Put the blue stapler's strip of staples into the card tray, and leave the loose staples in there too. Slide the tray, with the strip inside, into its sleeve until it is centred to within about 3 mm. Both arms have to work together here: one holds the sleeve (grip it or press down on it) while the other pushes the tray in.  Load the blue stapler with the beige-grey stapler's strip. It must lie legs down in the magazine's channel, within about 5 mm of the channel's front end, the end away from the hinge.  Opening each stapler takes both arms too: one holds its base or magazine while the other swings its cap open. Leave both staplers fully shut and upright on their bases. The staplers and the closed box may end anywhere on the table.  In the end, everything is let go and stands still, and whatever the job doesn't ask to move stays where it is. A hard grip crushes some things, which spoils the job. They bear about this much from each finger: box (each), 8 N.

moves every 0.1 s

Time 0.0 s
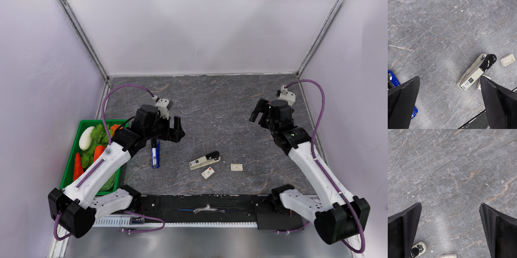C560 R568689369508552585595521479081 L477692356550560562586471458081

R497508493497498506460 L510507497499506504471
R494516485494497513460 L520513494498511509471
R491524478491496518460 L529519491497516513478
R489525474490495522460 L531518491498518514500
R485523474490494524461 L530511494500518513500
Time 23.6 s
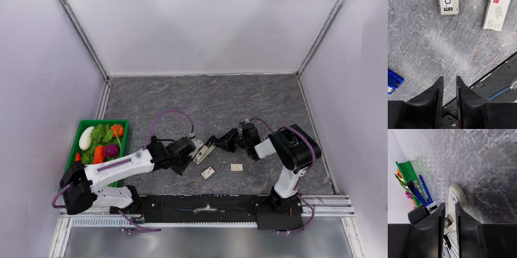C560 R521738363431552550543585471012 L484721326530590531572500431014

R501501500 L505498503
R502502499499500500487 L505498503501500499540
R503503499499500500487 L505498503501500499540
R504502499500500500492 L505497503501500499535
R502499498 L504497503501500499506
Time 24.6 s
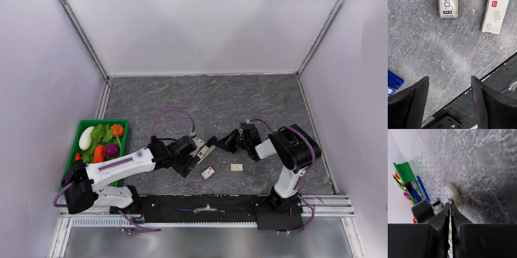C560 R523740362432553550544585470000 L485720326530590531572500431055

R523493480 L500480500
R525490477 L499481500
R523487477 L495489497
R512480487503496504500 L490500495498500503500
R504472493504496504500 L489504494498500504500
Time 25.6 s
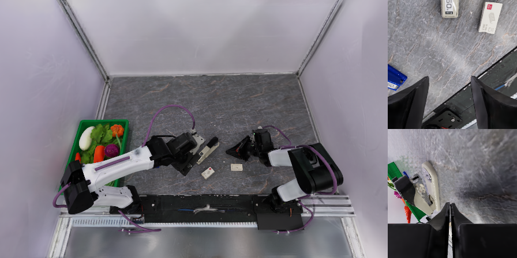C560 R535739351438564546550577461000 L486715327530590531572500431055

R494464511507498505500 L498501498
R493461514509499506500 L499502499
R493460515509499506500 L499502500
R494463514509499506500 L500503500
R493467514509499506500 L500503500
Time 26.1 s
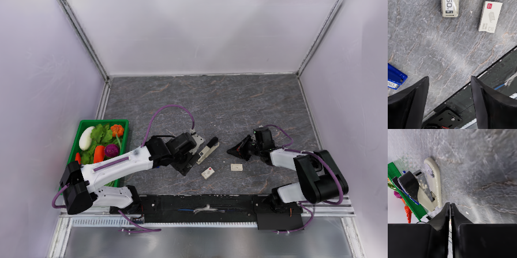C560 R536736350440567545552575458000 L485715326531590532572500431055

R492469514509498507500 L500502499
R492470515510498507500 L500502499
R491469516511498508500
R491468517511498508500
R491469516511498508500
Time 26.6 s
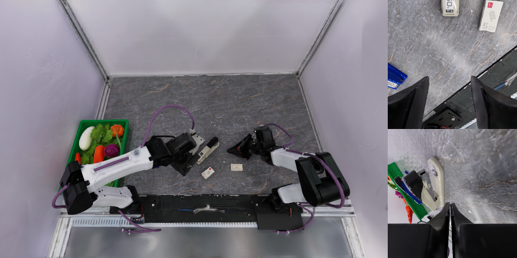C560 R536733351440565546551576460000 L485715326530590531572500431055

R491476512509498507500
R494486506505498505500
R496495502501499503500
R498499500
hold
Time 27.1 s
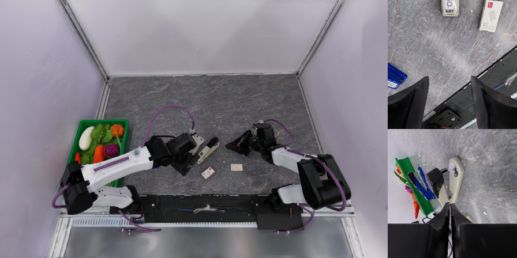C560 R534728354435558549548581466000 L485715326530590531572500431055

hold
R501502500
R501503500
R501503500
R501503499
R501503499
R501502499
R501502499
R501499494 L511501511
R501496489 L521502522499500501500
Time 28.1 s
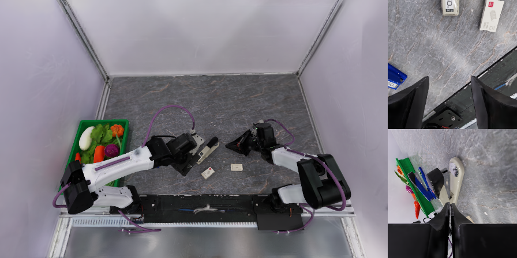C560 R534728354435558549547581466000 L485716327528591530572501431055

R501493485500501499500 L531502531
R501494487 L539495539500500498500
R502500488 L542490542501500496500
R501510488496501498500 L541489541501500496500
R501513487495500497500 L540491540500501497500
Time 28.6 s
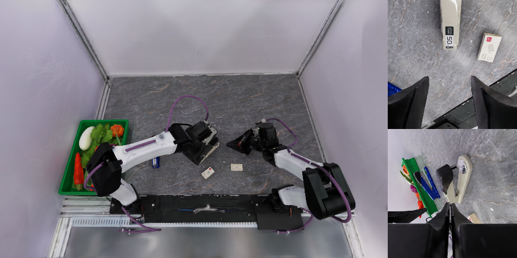C560 R535723353435556552546583468000 L496719337524593527573501432055

R500512488496500498500 L538493539
R500511488496500498500 L536493538500501498500
R501509490497500498500 L533494536499501499500
R501506494 L528494531499501500500
R501501498 L522495526498501501500
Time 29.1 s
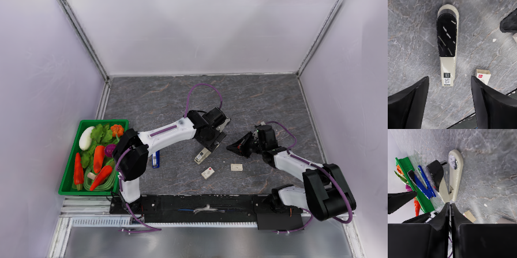C560 R535726351437559550548580464000 L512721352525593526573499432055

L515495520
L510497515498501502500
L506500512
L504502510498500502500
L503502509
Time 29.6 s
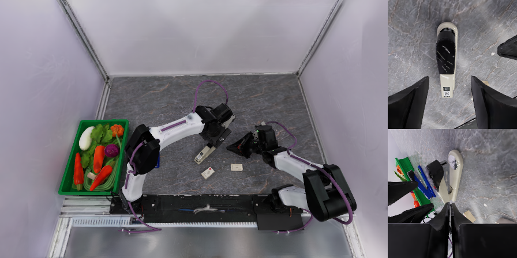C560 R535726350437559550548580465000 L516723356523594524573500432055

L503500510
L504498510499500500500
L504497510
L505498510
L502497508
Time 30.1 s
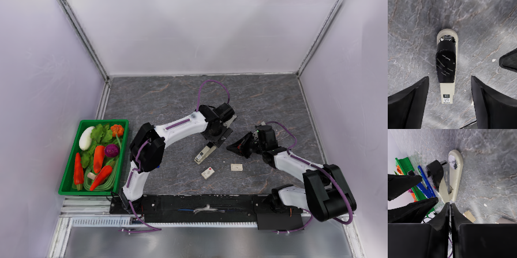C560 R535726350437559550548580465000 L518726358521595523573500432055

L501495507
L501493507
L501491507
L500492507
L500493505
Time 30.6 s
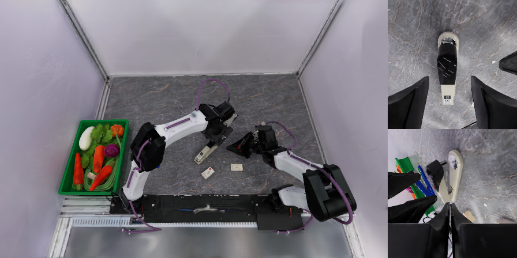C560 R535726350437559550548580465000 L518725359522595523573499432055

L499496502
hold
hold
hold
hold
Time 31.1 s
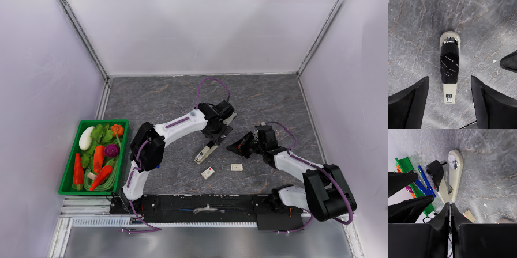C560 R535726350437559550548580465000 L518724360522595523573499432055

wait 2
L500512500499501502500
L499523499498501503500
L499534499497502504500
L499540498497502504500
L498534498498502503500
L497527497498501502500
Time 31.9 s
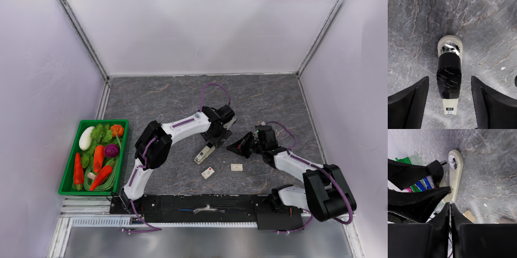C560 R535726350437559550548580465000 L517734359518597519572500431055

L498516498
L499510500
L499508499500500500483
L498508499499500501484
L497508498499500501487
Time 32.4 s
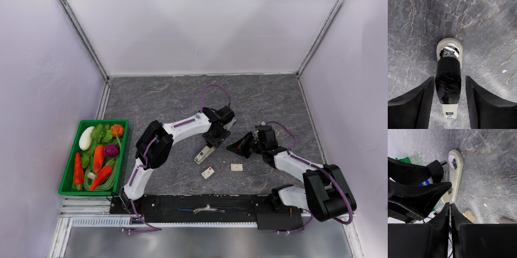C560 R535726350437559550548580465000 L518735359518597518572500430040

L497508498
L497507499
L498505499
R493510505 L499503500500500500461
R488517508 L500501501500500500461
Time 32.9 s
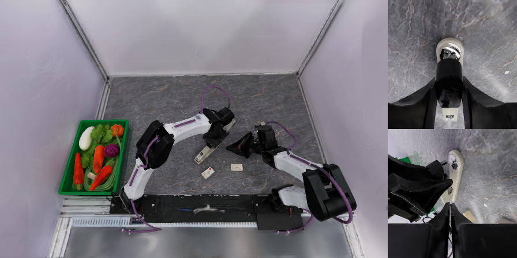C560 R534727350436560549548580465000 L517737359517597518572500430027

R487519510 L499501500500500500473
R489517513502502501500 L499501500500500500474
R491509517505504501500 L499501500500500500473
R491507518506504501500
R492506516505504501500
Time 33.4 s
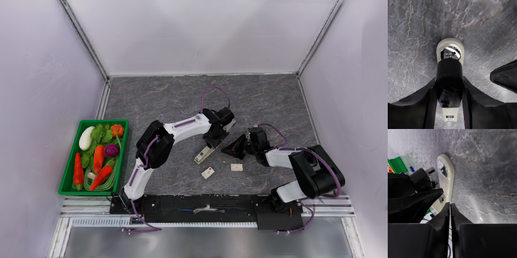C560 R529735351436561546549579463000 L517737359518597518572500430027

R495505515505504501500
R496503514504503501500
R497504512504503500500
R497505511503503500500
R497505511503503500500
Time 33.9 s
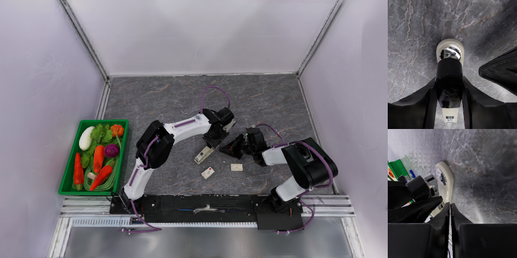C560 R527737353436560548548580464000 L517738359518597518572500430027

R498503510503503500500
R499500509503502500500
R500498509503502500500
R501498508503502500500
R501499508503502500500
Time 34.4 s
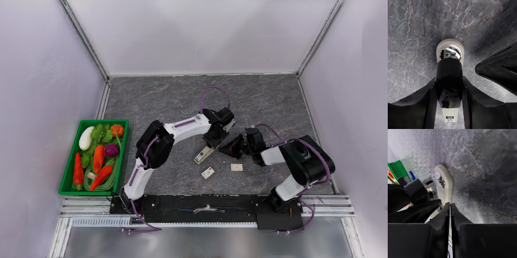C560 R527739354436559548547580464000 L517738359518597518572500430027

R501499508503502500500
R501499506
R501499505
R501498504
R501499503
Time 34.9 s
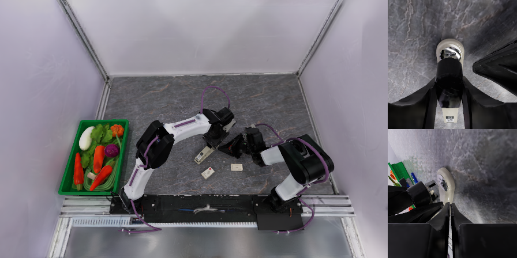C560 R527738355436558550547581465000 L517738359518597518572500430027

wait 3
R496500504
R492500507
R489499511499501500500
R486496515
R487495513
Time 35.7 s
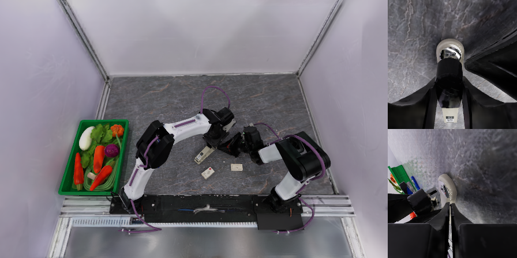C560 R525739358437559550547581464000 L517738359518597518572500430027

R492499509
R494503505
R494504505
R494506504
R496509502
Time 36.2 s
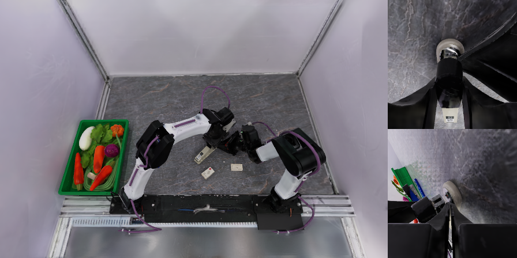C560 R523740360436557552545582465000 L517738359518597518571500430027

R498509500
R499512498
R500515496498500497500
R500516496498500497500
R501516494497500496500 L501499498
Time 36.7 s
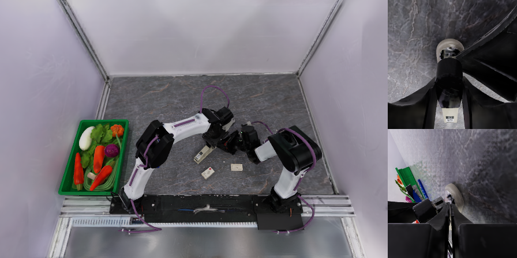C560 R522740362435554553543584467000 L516738359517597518572500430027

R503516493496500495500 L502499497
R503516492495500495500 L503499497
R503516492495500495500 L503500497
R503516491495500495500 L502500498
R503516492495500495500 L502499498
R504515492495500495500 L502499498
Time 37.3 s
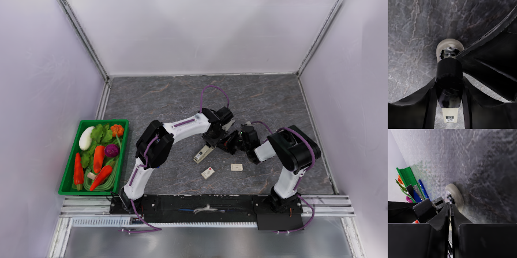C560 R522740362434553554542585468000 L516738360517597518572501431027

R504515492495500495500 L502499498
R504515492495500495500 L502500498
R504515492495500495500 L502499499
R504515492495500495500 L502499499
R504515492495500495500 L502499499
R504515492495500495500 L502499499
R504515492495500495500 L502499499
R504515492495500495506 L501495500503499496506
R504515492495500495500 L500491501506499493500
R504515492495500495500 L499488500509499490500
R505515492495500495500 L500484500511499489500
R507515494495501495500 L501482501512499487500
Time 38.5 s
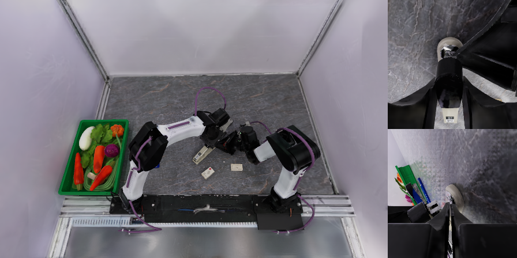C560 R521740361434553553543585469000 L515736359522595523572500431027

R507514495495501495500 L501481502514499487500
R506512496495501495517 L501479502515499486500
R505509498495501495517 L501479502515498486500
R506509498495502495515 L501479502515498486500
R509514496494503493505 L501479501515499486500
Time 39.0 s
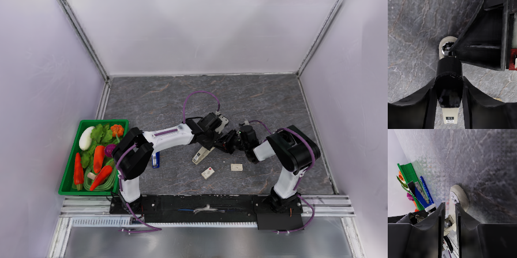C560 R519738362432552552542586470012 L514731358535586536572499431027

R510515496495503493500 L501479500515499486500
R510515496495503494500 L501479500515499486500
R510514496495503494500 L498476498513499488500
R510514496495503494500 L496473495512499489500
R510514496495503494500 L492471491508499493500
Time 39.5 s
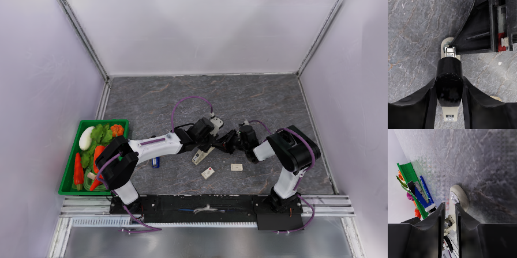C560 R519738361432552552542585470012 L512725356546575547572499431027

R510514497495503494500 L490471489505499496500
R510514497495503494500 L488473487502499498500
R510514497495503494500 L487475485
R510515497495503494500 L484477483500499499500
R510515497495503494500 L482480481500499500500
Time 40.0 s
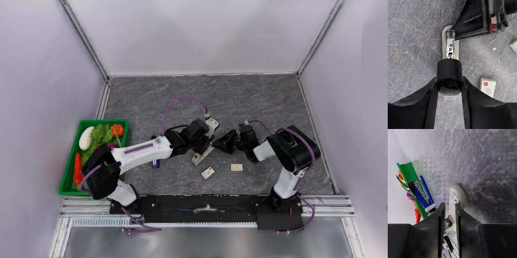C560 R519738361432552552542585470012 L506716350546574548573500431027

R510514497495503494500 L481484480498499501500
R511515497495503494500 L480488479497500502500
R511515497495503494500 L479492478496500503500
R511515497495503493500 L477495476495500505500
R510514497495503494500 L476500474494500506500
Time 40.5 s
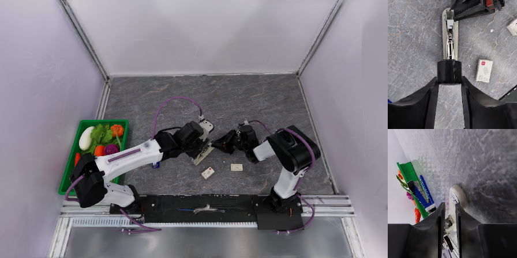C560 R519738361432552551542585470013 L500711343544577546573499431028

R510515497495503493500 L474504473493500507500
R511515497495504493500 L472508473492499508500
R511515498495504493500 L471512473491499509500
R511515498495504494500 L470517472490499510500
R511515498495504494500 L470521472490499511500
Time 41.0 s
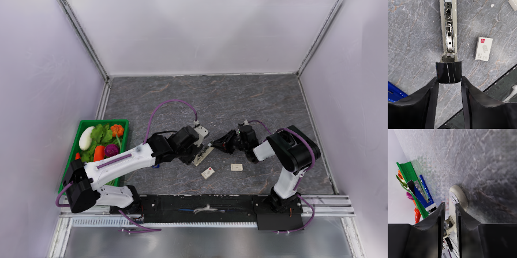C560 R519738361432552551542585470013 L493711334540582540572499431027

R511515498495504494500 L469526472490499511500
R511515498495504494500 L470530473490499510500
R511514498495504494500 L475527482494497507506
R511514497495504494500 L480524487496497505500
R511514497495504494500 L484524490498497504500
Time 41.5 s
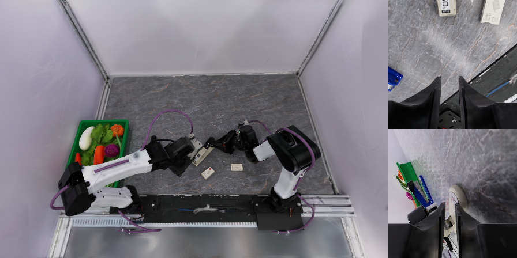C560 R519738361432552551542585470012 L482721323530591528571499429020

R511514497495504494500 L486526492498497503506
R511514497495504494500 L489529494500497502500
R511514497495504494500 L492530498501496500500
R511514497495504494500 L499528502503497498506
R511514497495504494500 L503524506504496497500
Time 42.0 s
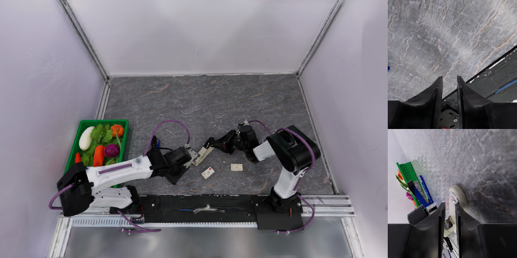C560 R519738361432552551542585470012 L476731317523595522571500429016

R511514497495504494500 L507520509504497496500
R511514497495504494500 L508514510505497496506
R511514497495504494500 L508513511504497496500
R511514497495504494500 L507512511504497497500
R511514497495504494500 L506513510504497497506
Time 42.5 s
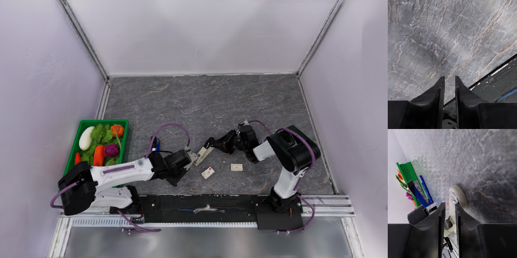C560 R519738361432552551542585470012 L476736317524594523571499429011

R511514497495504494500 L505514510504497498500
R511514497495504494500 L505514509504497498500
R511514497495504494500 L505513510504497498506
R511514497495504494500 L505511510504497498500
R511514497495504494500 L505508510504497498500
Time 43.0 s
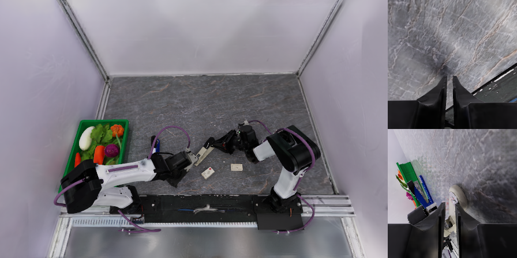C560 R519738361432552551542585470012 L476740317524595522571499430005

R511514497495504494500 L505505510504497498506
R511514497495504494500 L504504510504497498500
R511514497495504494500 L503504509504497498500
R511514497495504494500 L503504509504497498506
R511514497495504494500 L503504508503497499500
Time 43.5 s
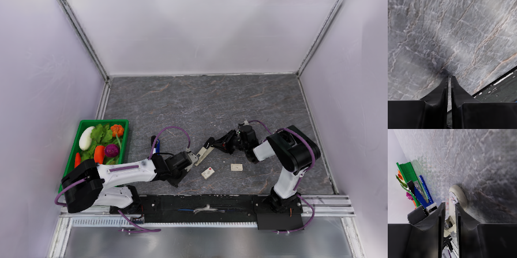C560 R519738361432552551542585470012 L477741317525594523571498430001

R511514497495504494500 L502502507503498499500
R511514497495504494500 L501500506502498500506
R511514497495504494500 L500499505
R511514497495504494500 L499499503
R511514497495504494500 L499499502
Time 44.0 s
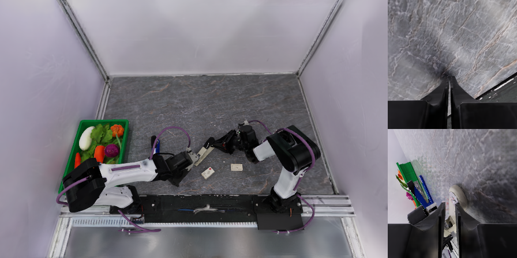C560 R519738361432552551542585470012 L478742318525593525572499431000

R511514497495504494500
R511514497495504494500
R511514497495504494500
R511514497495504494500
R511514497495504494500
R512515497495504494487 L500499500500501500540
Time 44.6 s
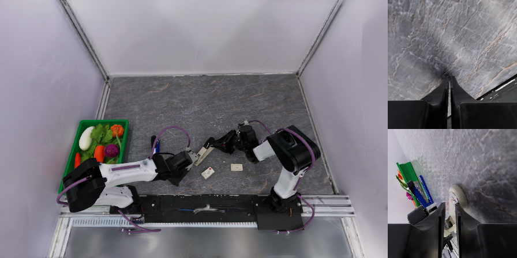C560 R519738361432552551542585470012 L477742319525593526573500431000

R513516496495504494487 L500499500500501500540
R513515496496503494493 L500499500500500500540
R511512496498502496500 L500499500500501500518
R510512495498502496500 L500499500500501500515
R510512495498502496500 L500499499500501500507
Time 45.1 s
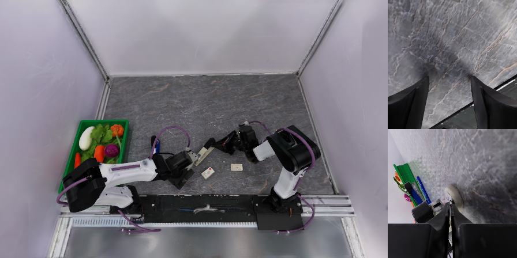C560 R520740361433554551544584468000 L477742319525593526573500431055

R516511491497502496500
R521510487497502496500
R527507481497502496500 L501488500
R531504477497501496500 L501478500
R531500474496500496500 L502468500
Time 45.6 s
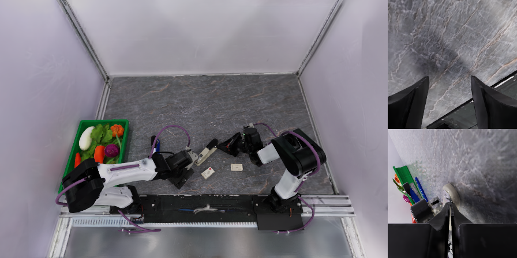C560 R526740358436556553544583467000 L477739319524594525573500431055

R528496472496499497500 L501464500
R519497477497498499500 L497475498
R506482486500497501500 L494478496
R498472493501496501500 L493478495498500503500
R495464495500496501500 L495471496
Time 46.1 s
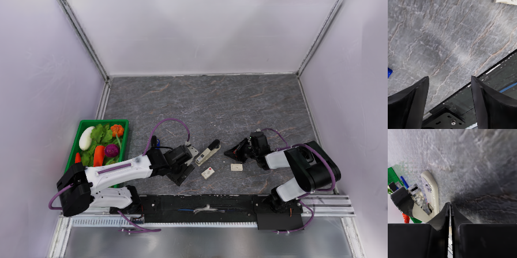C560 R534742349443566548551575458000 L478728320525593526573500431055

R493456499501496501500 L498465497
R489457507505496504500 L497476497
R488464508506496505500 L495488496
R488473507506496507500 L494498495
R487474509507496508500 L496500496
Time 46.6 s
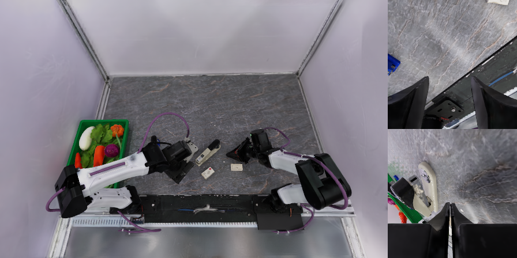C560 R536738347447573543556568453000 L477721319525593526573500431055

R485470513510496509500 L498500497
R484468516512496510500
R485469516512497509500
R486472514511497509500
R489480510508498507500
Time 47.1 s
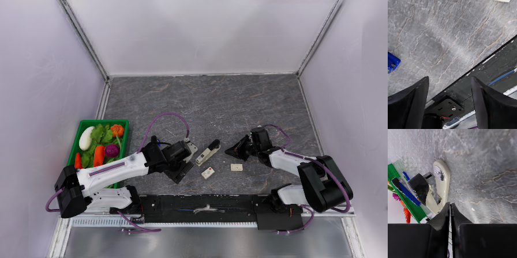C560 R533733349443567547553574459000 L477720319524594526573500431055

R493488506505499505500
R497495503
R499499501
hold
R502503499
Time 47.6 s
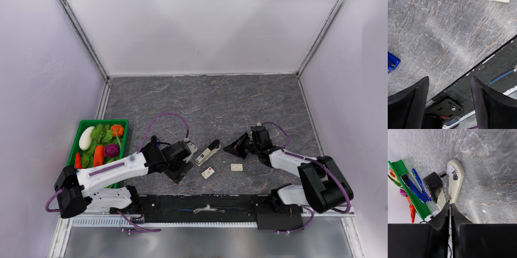C560 R532730351440563549550578463000 L477720319524594526573500432055

R502504498
R502504498
R502504498
R502504498
R502504498
R502503498
R502503498
R505501495499502499500 L512500510
R508499491499503499500 L523499520500501500500
R511497489499504499500 L532499528
R513498487498505499500 L540496534501502498500
R514500486497505499500 L541495537502503497500
